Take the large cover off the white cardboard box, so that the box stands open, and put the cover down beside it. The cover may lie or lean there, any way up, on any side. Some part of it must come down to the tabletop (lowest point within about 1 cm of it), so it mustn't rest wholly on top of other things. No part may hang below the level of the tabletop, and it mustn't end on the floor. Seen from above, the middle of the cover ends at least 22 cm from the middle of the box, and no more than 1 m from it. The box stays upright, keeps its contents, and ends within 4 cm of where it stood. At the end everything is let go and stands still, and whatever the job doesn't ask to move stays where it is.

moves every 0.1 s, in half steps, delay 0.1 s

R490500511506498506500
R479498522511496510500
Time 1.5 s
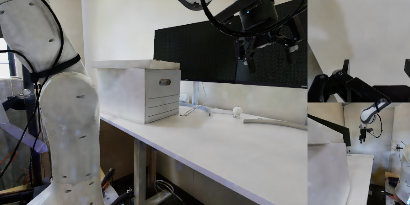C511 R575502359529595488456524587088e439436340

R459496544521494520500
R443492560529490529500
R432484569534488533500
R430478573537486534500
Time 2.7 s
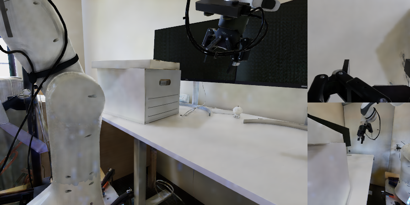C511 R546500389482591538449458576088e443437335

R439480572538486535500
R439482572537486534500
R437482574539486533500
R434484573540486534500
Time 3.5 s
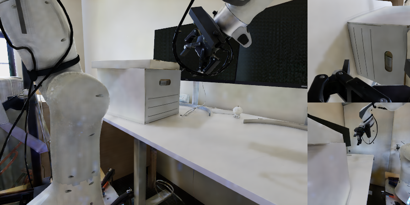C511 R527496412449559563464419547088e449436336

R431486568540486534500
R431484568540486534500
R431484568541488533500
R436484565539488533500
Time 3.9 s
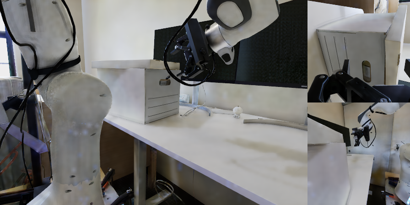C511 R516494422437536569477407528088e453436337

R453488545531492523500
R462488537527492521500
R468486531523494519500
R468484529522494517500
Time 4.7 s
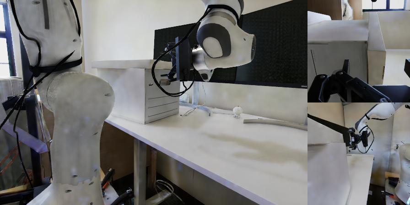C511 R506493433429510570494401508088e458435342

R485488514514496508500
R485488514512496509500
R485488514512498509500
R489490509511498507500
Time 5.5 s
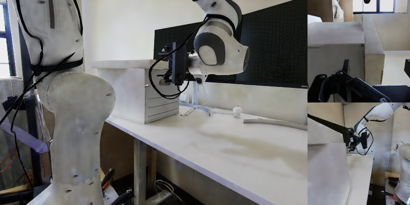C511 R503493436427503569499400503088e460435343

R500488500505500501500
R500490500
R500494500
hold
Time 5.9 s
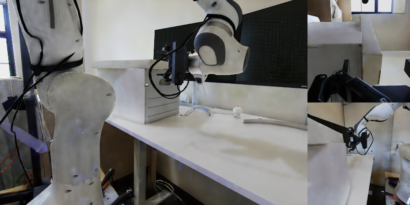C511 R503491436427501569499400501088e460435343

hold
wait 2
R492502510500498500500
R482502520
R473502533500496500500
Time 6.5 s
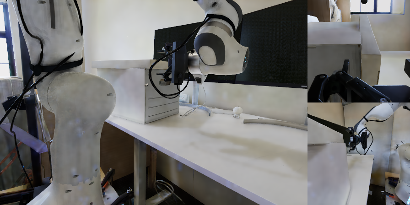C511 R503491437427500568500400500088e460435344

R469506538500496500500
R471508537497496499500
R476512533
R483512529
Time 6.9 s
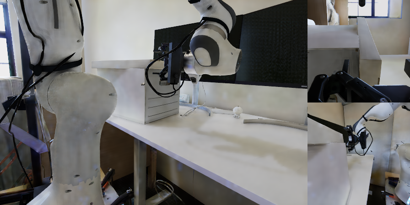C511 R498490441424499565501400499088e461435344

R486512527496500498500
R487510524
R489510523
R490512525
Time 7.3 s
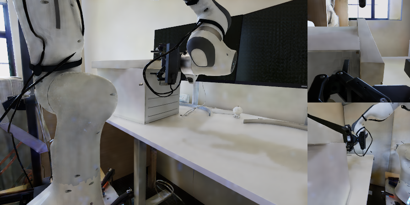C511 R496490443424499564501400499088e461435345

R490512522
R494512518
R496510512
R499510510
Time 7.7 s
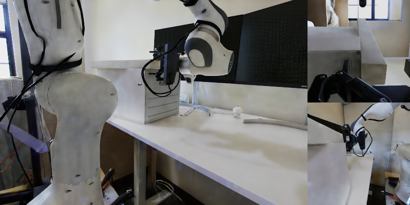C511 R495491445423499564501400499088e461435345

R501510509
R501510509
R501510509
R500506507
R498502504
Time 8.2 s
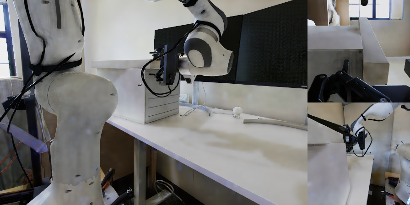C511 R495492446424500565500400500088e460435345

hold
hold
R500496496
R501496495
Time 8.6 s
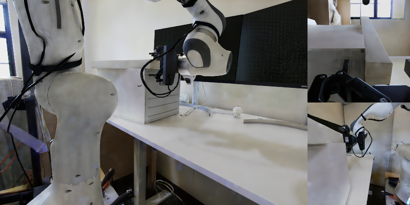C511 R494492447424501565499400500088e460435345

R500496496
hold
hold
hold
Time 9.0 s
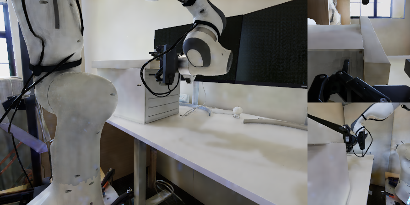C511 R494492446425500566500400500088e460435345

hold
hold
hold
R503502501500498500460
R503502501500498500460
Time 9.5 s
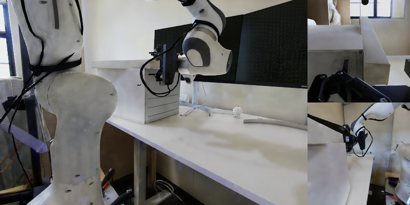C511 R494492446425500566500400500085e460435345

R503500501500498500460
R503500501500498500460
R503500501500498500460
R503500501500498500460
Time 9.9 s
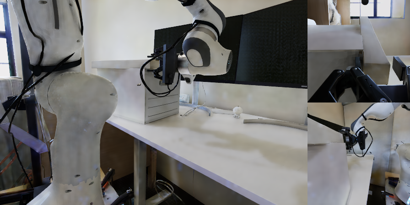C511 R494492446425500566500400500046e460435345

R503500501500498500460
R503498501500498500460
R502482499500498500460
R503466498500498500460
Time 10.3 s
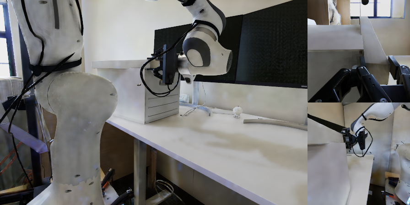C511 R495491446425501566500400501041e459435345

R507434493
R511408484
R507420484
R502442485
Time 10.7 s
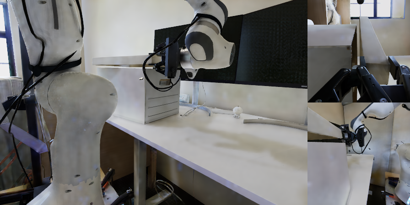C511 R497483446424501565499400502041e459435344

R496468486
R494484490
R494490490
R495492491
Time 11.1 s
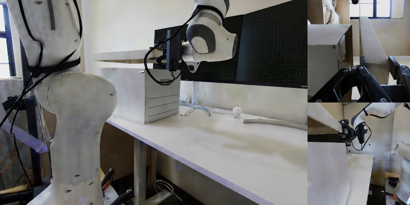C511 R497480445424501565499400501041e457435342

R496492493
R497494495
R497496495
R498500497
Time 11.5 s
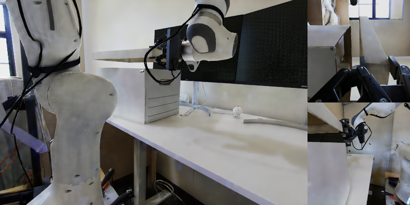C511 R497479445424501565499400501041e457435342

hold
hold
hold
hold
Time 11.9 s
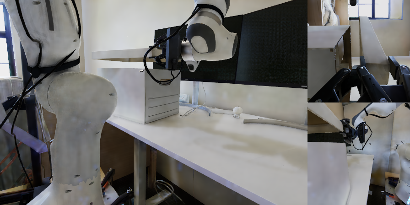C511 R496479444424500565500400501041e457435341

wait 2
R513500483502502499490
R525500464502506499490
R538500439502508499490
R546502422501510497490
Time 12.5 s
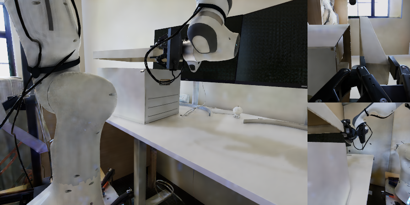C511 R500479441426500567501400500041e456435340

R548502414501510497490
R531502439501506497490
R529504440501504497490
R532506438501504497490
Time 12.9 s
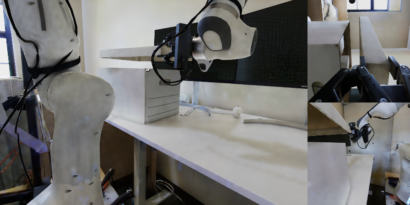C511 R506478430429499571501400500041e456436338

R541508428501506497490
R534506444500504496490
R539504441500504496490
R542504439499502494490
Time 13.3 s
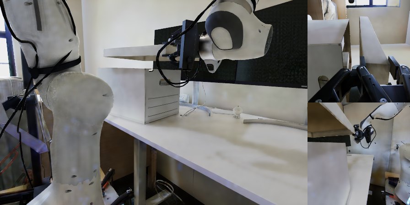C511 R511479420433498574502400500041e455436336

R551506429500504493490
R544508445499502494490
R547510443500502496490
R550512439500500496490
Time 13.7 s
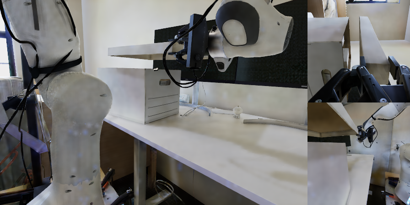C511 R516478410436498576502400499041e456436336

R558512430499502494490
R549514446
R550514444497500495490
R552514440497500495490
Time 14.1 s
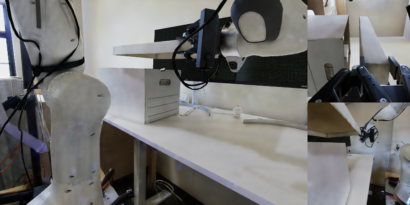C511 R522478401438498578502400499041e460436337

R560514429
R549514446
R552516443497498495490
R554516439497498495490
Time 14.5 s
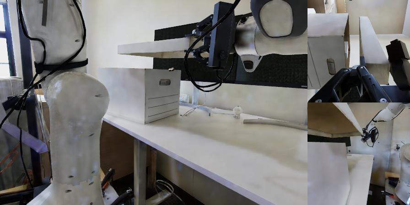C511 R528478392440498580502400498041e465436340

R560516426495500496490
R550516444495498496490
R552518440495498496490
R553518437495496496490
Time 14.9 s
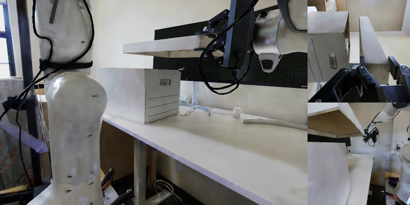C511 R534478382442497581502400498041e472438343

R560518426495496496490
R550518444495496496490
R553522442495496496490
R556524438495496496490
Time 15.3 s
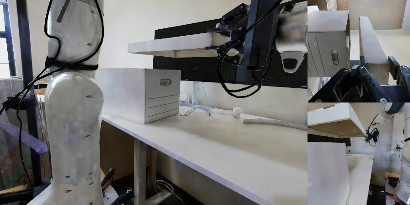C511 R540478372443498582502400498041e481440346

R563524426497498495490
R552524443497496495490
R554534443497496495490
R554542443497496495490
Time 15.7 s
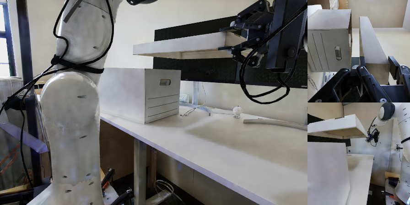C511 R545480363445499583501400499041e491445347

R559550436498496497490
R558566437496496498490
R554582439498494497490
R549590446497494495490
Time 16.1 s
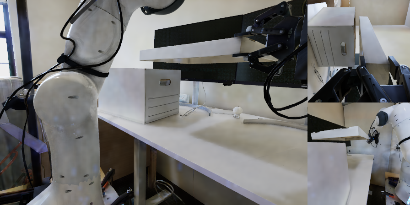C511 R552487354447501585500400501041e500450346

R538600458497492495490
R530604468497490495490
R524608474494490494490
R518584484494492494490
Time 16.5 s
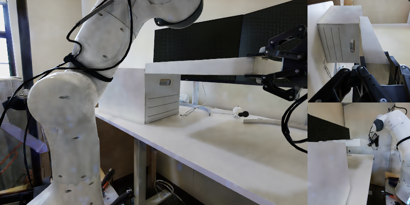C511 R555500348447502585500400502041e508457344

R515586491496492493490
R512590493495492491490
R511602495495492491490
R510582497496494493490
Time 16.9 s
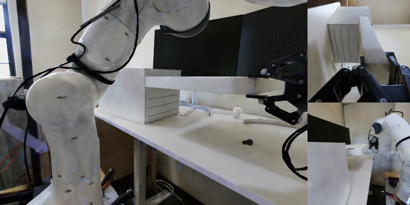C511 R556511348447504584498400504041e513461344

R508586498496494493490
R505594497496494493490
R503606498496494493490
R502584499499494494490
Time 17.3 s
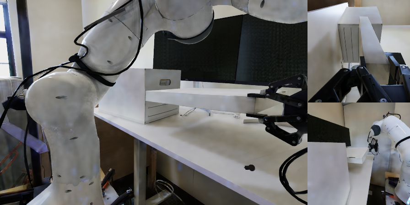C511 R557522347446507584497400506041e516465344

R500584500499494494490
R500582500499496494490
R499582498499496494490
R499576498499496494490
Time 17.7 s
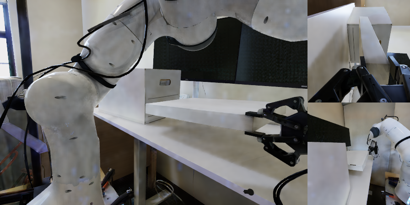C511 R557533347446509584495400508041e519469344

R497566499500496496490
R497556499500494496490
R498548501500494496490
R500542500500494493490
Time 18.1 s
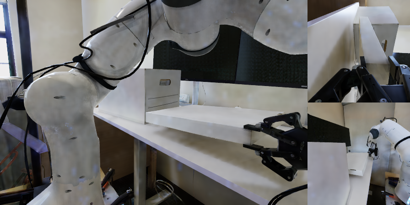C511 R557539347446509584495400508041e520471344

R500540500500494493490
R499538498500496496490
R499538498500496496490
R499538498500496496490
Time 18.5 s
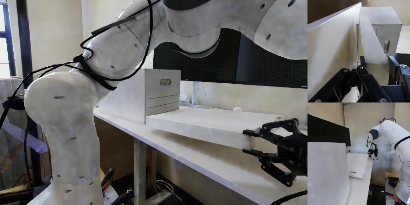C511 R557542348446510584494401509041e521472344

R497532499500494496490
R497526499502494496490
R497522499502494496490
R499520498502494496490
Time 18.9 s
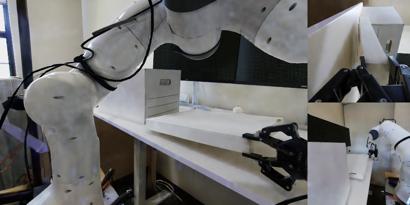C511 R557544348446510584494401509041e522473344

R499518498500496496490
R499518498500496496490
R499516498
R500510500
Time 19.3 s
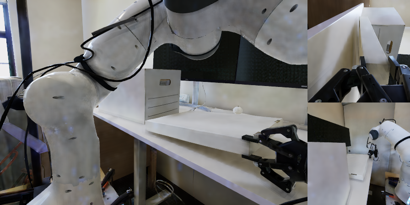C511 R557546348446511583493401509041e522473343

R502506499
hold
hold
hold
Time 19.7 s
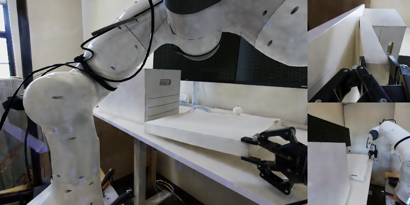C511 R557546348445511583492401508041e522474343

hold
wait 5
R495506508487500494521
R489512516474500488521
R488520519462500481521
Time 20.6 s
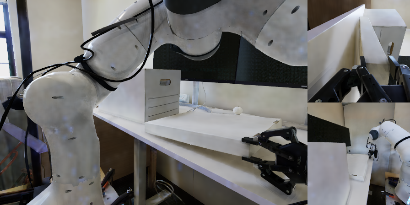C511 R557548347445515582490401512047e521472345

R483516527458502477515
R479512531458502474506
R477514531457506472500
R477506523469506479500
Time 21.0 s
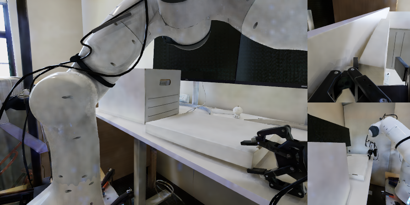C511 R558553348446540574476408532062e516465350

R478498518477508486500
R484494508485510491500
R489496497489510493500
R497494488489508493500
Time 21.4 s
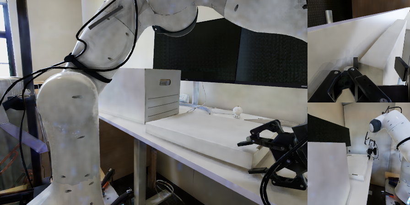C511 R558554348450551570469414541062e509458353

R503490482487508494500
R507470481487506494500
R511448479487506494500
R511414484487506494500
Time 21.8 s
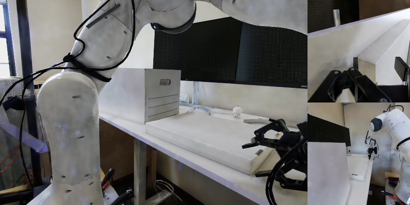C511 R559552343453557568467418546062e507456352

R510386489487506494500
R502362499489506493500
R495346508490504495500
R489384513493504497500
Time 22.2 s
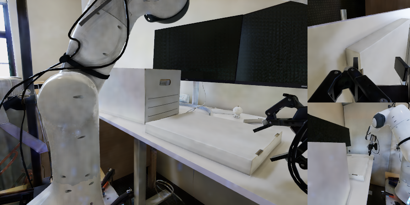C511 R563535340456564563463423552062e500450350

R484428517
R483470518
R482496516501504506500
R483504518501504506500
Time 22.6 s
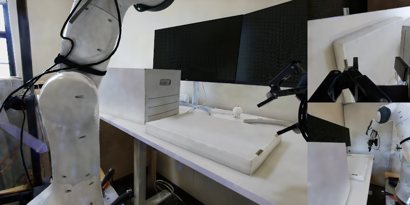C511 R563526340459566562461425554062e494446349

R483504518501504506500
R485502514501502506500
R490498511
R494494506
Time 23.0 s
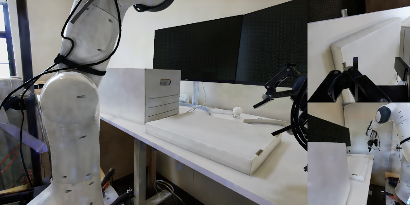C511 R561527341457565562464424554062e494446350

R498494501
R500494500
R501494502
R501496502
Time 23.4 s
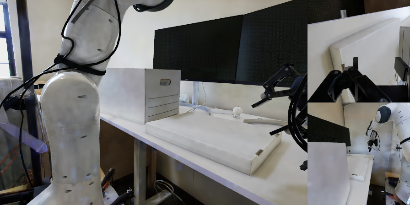C511 R561527341457565563464424554062e494446350

hold
hold
hold
hold
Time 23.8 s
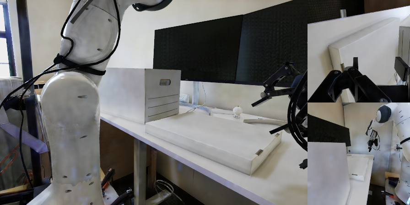C511 R561526341457565563464424554062e493446349

hold
hold
hold
hold
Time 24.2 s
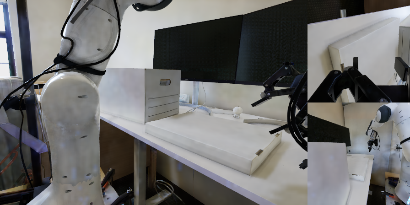C511 R561526341457565563464424554062e493446349

hold
hold
hold
hold
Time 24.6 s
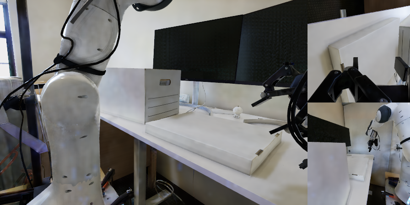C511 R561526342457565563464424554062e493446349

hold
hold
hold
hold
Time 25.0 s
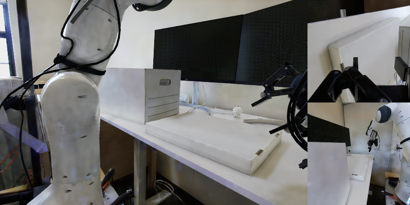C511 R561526342457565563464424554062e493446349

done
